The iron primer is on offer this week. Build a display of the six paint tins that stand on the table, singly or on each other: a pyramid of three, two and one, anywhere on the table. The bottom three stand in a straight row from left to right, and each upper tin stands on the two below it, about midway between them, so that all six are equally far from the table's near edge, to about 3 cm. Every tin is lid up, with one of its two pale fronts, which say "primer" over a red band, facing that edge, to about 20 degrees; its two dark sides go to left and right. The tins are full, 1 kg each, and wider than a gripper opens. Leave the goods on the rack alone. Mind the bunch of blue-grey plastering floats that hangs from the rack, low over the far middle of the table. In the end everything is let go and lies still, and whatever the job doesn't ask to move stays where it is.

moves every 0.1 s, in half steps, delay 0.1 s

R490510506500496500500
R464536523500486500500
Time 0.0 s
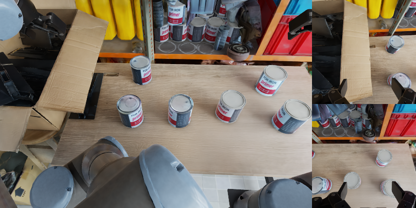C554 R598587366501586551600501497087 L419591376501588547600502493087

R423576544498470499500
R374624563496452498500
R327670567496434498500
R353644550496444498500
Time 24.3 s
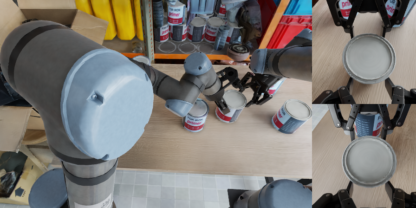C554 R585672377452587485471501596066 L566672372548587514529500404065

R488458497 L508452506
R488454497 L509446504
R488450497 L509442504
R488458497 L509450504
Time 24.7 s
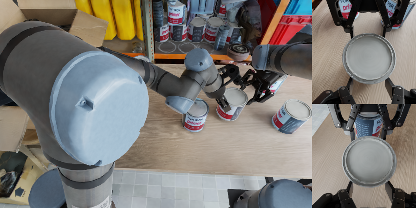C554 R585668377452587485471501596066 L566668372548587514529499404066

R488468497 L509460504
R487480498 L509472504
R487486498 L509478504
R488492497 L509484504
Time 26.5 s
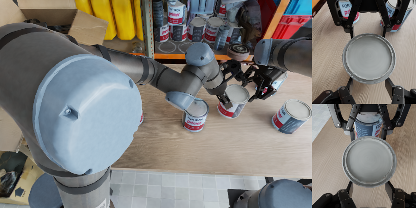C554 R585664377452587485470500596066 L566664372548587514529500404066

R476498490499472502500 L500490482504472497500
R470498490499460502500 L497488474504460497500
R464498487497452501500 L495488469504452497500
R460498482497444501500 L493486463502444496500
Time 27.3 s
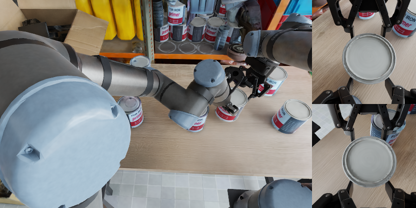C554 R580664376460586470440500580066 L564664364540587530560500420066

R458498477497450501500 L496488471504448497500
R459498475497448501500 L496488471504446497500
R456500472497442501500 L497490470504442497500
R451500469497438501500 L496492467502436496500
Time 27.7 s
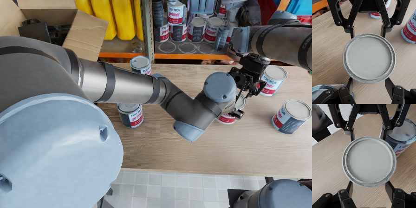C554 R576664375468586461423500564066 L563664359532587538577500436065

R460500472497450501500 L498492477502450496500
R466510474497458501500 L499502484504458497500
R472522475497466501500 L498512490504466497500
R476530477497470501500 L499520493503468499500
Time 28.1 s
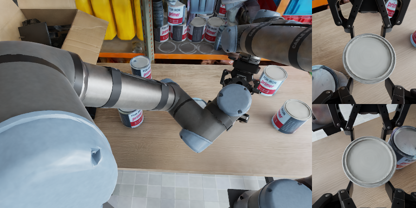C554 R572665373477586455411500546066 L563664355523587544589500454066

R482528478497478501500 L499518497503476499500
R486522480497484501500 L501512503503484499500
R490520484496492500500 L501512507503490499500
R494522486 L502512510503494499500
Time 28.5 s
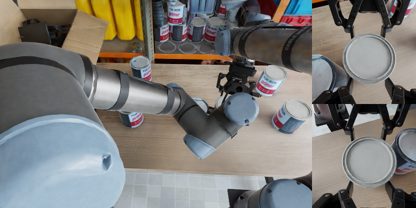C554 R570668372481586453407500537066 L563667353519587547593500463066

R495524487 L501514512
R495524487 L501514512
R495522487 L501512512
R495522487 L501512512
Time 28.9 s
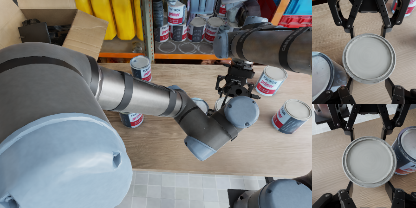C554 R570670372482586453407500536066 L563670353518587547593500465066

R495518487 L503508512
R495514487 L503506512
R495510487 L501502512
R495508487 L501500512
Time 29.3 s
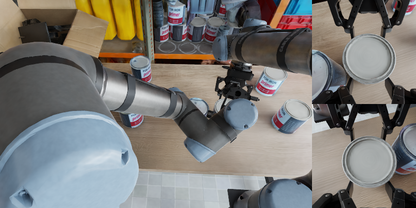C554 R570672372482586453407500536066 L563672353518587547594500465066

R496504489 L501500512
R497502492500500500500 L501502507
R499502497 L499504502500500500500
R499500502 L497506496
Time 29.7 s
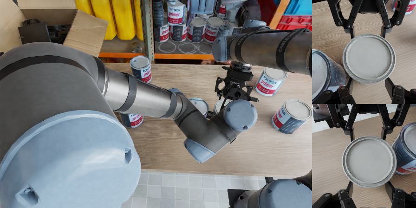C554 R570673372482586453407500536067 L563673353518586547594500465066

R503500508 L494504490
R506498516 L491502482
R508486520 L492490480
R508474520 L492476480
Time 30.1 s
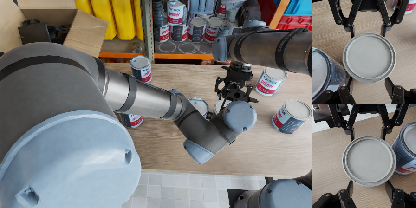C554 R570673372482586452407500535066 L562673352518587547594500465065

R507464517 L493466483
R506458516 L493458483
R506454516 L492454485
R506452516 L492452485
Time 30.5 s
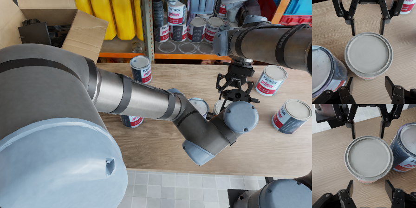C554 R571670374482586452407500535066 L561670349517587547594500465065

R506450516 L494450486
R506450516 L494450486
R505460512 L495460488
R505470509 L497472492
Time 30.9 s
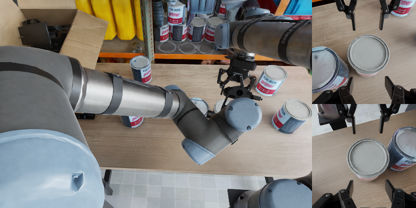C554 R571664376482586452407500535066 L560664348517587547594500465065

R504482506 L498482495
R503488504 L499488497
R501494503 L500492500
R502496501 L500494500
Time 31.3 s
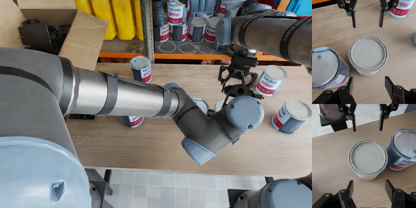C554 R572662377482586452407500535066 L560662347517587547594500465065

hold
hold
hold
hold
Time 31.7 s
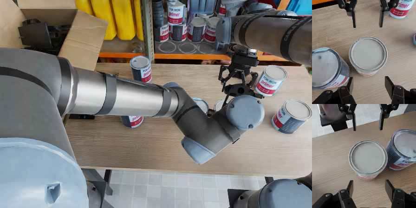C554 R572661377482586453407500536066 L560661347518587547594500465065

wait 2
R509500504500506500510 L505502507500506500510
R521498508500512500510 L508500515500512500510
R530498512500518500510 L514500520500518500510
R535498515499522502510 L517502528501522498510
R539500515499524502505 L521502535503526499505
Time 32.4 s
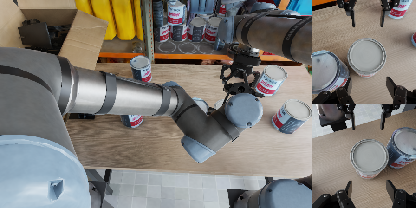C554 R574661378480586453408500539073 L561661348520586546592500461073

R542502514497526501500 L524504538503526499500
R544504515497526501500 L524504538503526499500
R543504517497526501500 L524502538503526499500
R543504517497526501500 L522502537503526499500
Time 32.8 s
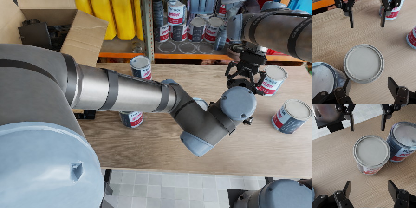C554 R579661380475586455413500548076 L564661352525586545587500451075

R543504517497526501500 L523502536501526498500
R545502518497526501500 L523502536501526498500
R545502518497524501500 L523502536501524498500
R544502519497524501500 L524502536503524499500
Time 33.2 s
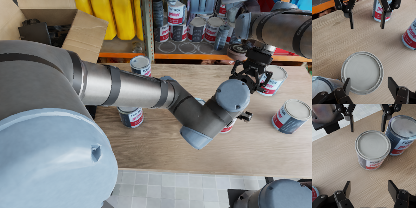C554 R584661382470585458418500558076 L567661356530585542582500442076

R544502519499524502500 L524502536503524499500
R544502519499526502500 L526502537503524499500
R544502519498526504500 L525502539501524498500
R545504518496526503500 L527502540501524498500
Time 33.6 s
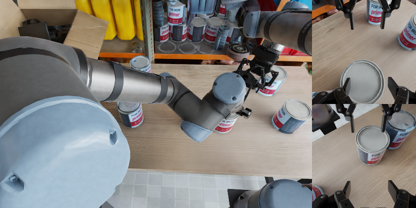C554 R590661384466585460424500566076 L570661361535585540575500434076

R545504518496526503500 L527504540501524498500
R545504518497524501500 L527504540501526498500
R545502518497524501500 L528504538501526498500
R544502519499524502500 L528502538501526498500
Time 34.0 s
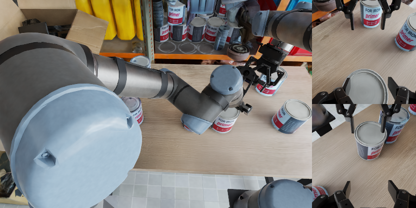C554 R595661386461584463432500573076 L573661365539584536568500427076

R544502519499524502500 L530502539503524499500
R544502519499524502500 L530502539503524499500
R542504518498524504500 L529502541501524498500
R542504518498524504500 L529504541501524498500
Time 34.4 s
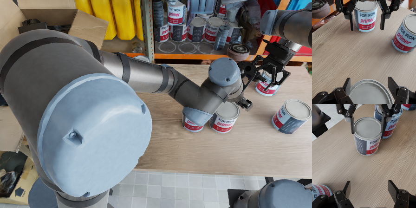C554 R601661388457584467439500580076 L577661370544584533560500420076

R543504517498524504500 L529504541501524498500
R543502517497524501500 L530504539501522498500
R541502516497524501500 L530504539501522498500
R540502518497524501500 L530504539501522498500
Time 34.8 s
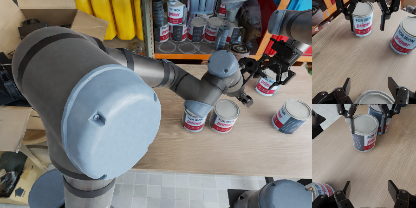C554 R606661390453583471448500585076 L580661375547583529552500415076

R540504518499524502500 L530504539501522498500
R540504518499522502500 L530504539501522498500
R540504518498522504500 L530504539500522500500
R539502517498522504500 L531502537500522500500
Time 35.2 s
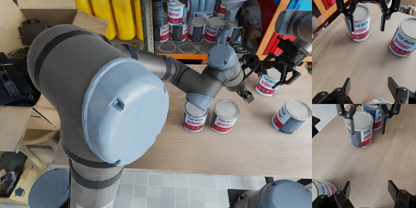C554 R611661392450583476456500590076 L584661379551583525544500410076

R539502517498522504500 L531502537500522500500
R539502517499522502500 L531502537501522498500
R537502516499522502500 L531504537501522498500
R537504516499522502500 L531504537501522498500
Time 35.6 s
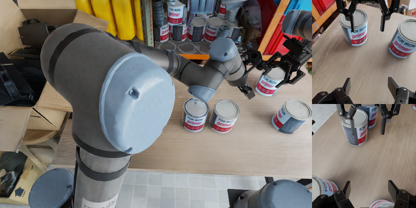C554 R615661394447582480464500593076 L588661384553582520535500406076

R537504516499522502500 L531504537501522498500
R537504516499522502500 L531504537499522497500
R536504518499520502500 L531504537499520497500
R536504518499520502500 L531504537499520497500
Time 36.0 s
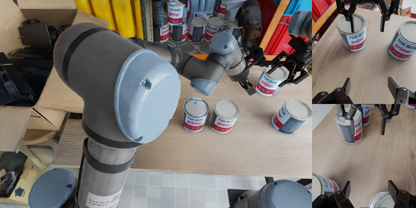C554 R620661395445582485473500596076 L592661388555582515527500404076

R536502518498518504500 L531504537501518498500
R535502519498516504500 L532504536501514498500
R536502522498512504500 L534504535501512498500
R535504524499510502500 L535504533500508500500
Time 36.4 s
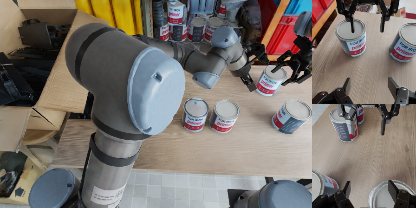C554 R624661398443582489480500598076 L595661392557581511519500402076

R536504527499506502500 L538504532498506499500
R536504527 L538504532
R538504527 L539504530
R537504529498500504500 L540504528499502497500
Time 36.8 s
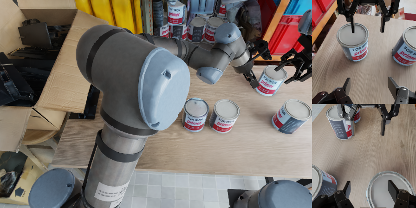C554 R629661400442581490483500599076 L600661397558581510517500401076

R537504529 L540504528
R537504529 L540504526
R535504528 L539504526
R536504527 L537504525
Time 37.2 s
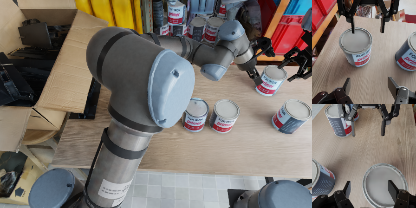C554 R633661404442581490483500599076 L605661400559580509516500401076

R532504525499500502500 L535504524501500498500
R530504521 L530504521
R526504519 L528506520
R524504519499500502500 L525506517
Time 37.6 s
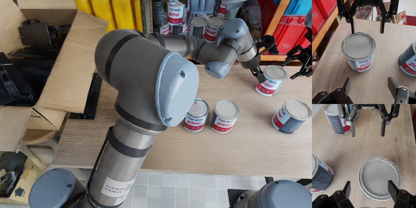C554 R637661407441580490483500599076 L609661403559580510516500401076

R523504518 L523506516
R521504517 L522504515
R520504514499500502500 L520504514
R518504513 L519504511499500497500
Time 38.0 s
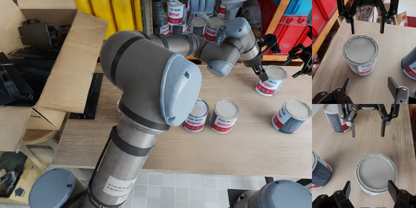C554 R640661409441580490483500599076 L612661405559580510516500401076

R516504512 L517504511
R513504511 L515506510
R511504510 L513504509
R512504508499500502500 L513504509
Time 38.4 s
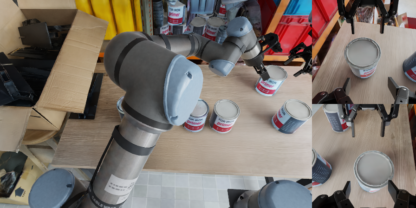C554 R642661411440580490483500599076 L614661407560579510516500401076

R510504507 L512504508
R510504507 L511504505
R508504506 L509504504
R508504506 L509504504
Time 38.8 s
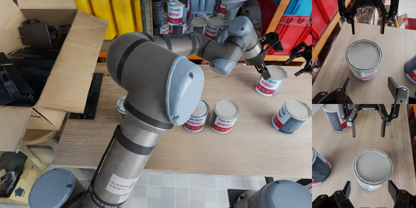C554 R643661412440580490483500599076 L615661408560579510516500401076

R506504505 L509504504
R506504505 L507506504
R506504505 L507506504
R506504505 L507506504
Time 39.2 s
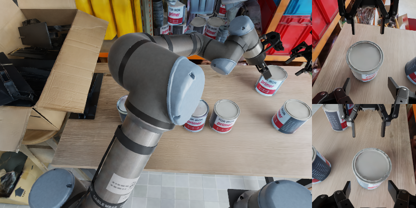C554 R644661412440579490483500599076 L616661408561579510516500401076

R506504505 L507506504
R506504505 L507504504
R505504504 L505504503
R505506504 L505504503
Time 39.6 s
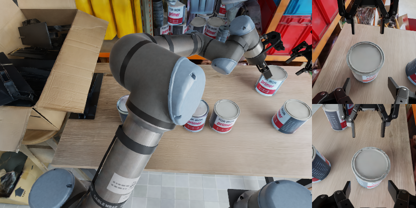C554 R645661413440579490483500599076 L617661409561579510516500401076

R505506504499500502500 L505504503
R505506504 L505506503
R503504504 L504506502
R501504503 L504506502
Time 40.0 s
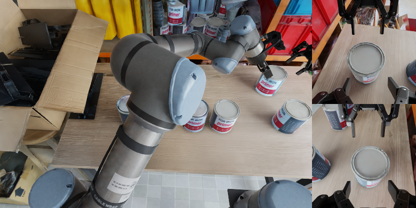C554 R645661413440579490483500599076 L617661409561579510516500401076

L502504501
L500504500
L501504498
hold
